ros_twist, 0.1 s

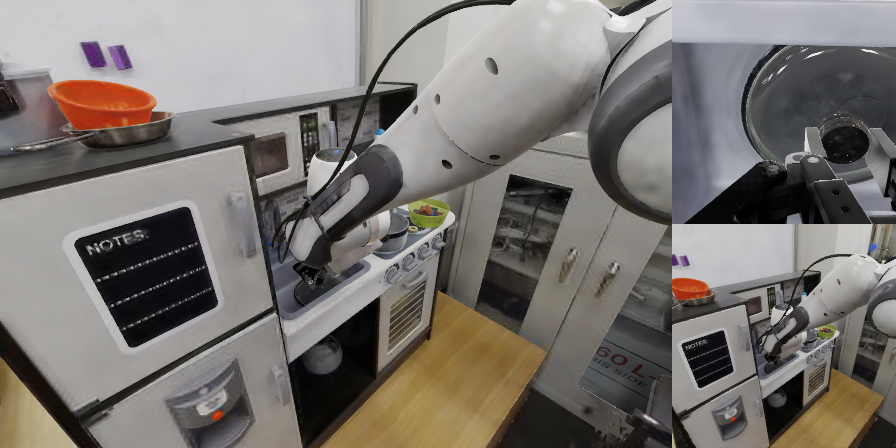R 785 41 48, 27 -2 -96, -2 100 -3, 30. Camera 300 385 530, 67 -56 -49, -66 -75 -4

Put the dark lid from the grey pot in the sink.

twist: {linear: {x: -0.002, y: 0.004, z: -0.003}, angular: {x: -0.03, y: 0.01, z: -0.01}}
gripper: {position: 0.000}
